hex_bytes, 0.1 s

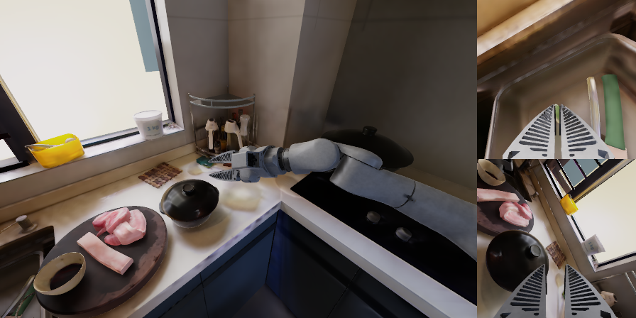R -75 362 505, -79 42 44, -5 -76 65, 34. L -750 686 245, -50 72 49, 86 35 36, 7. Base. Camera 580, 1 54 84, 100 -1 0

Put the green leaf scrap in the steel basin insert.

800800800800800800B5B7EA80A817800800800F4C800800800
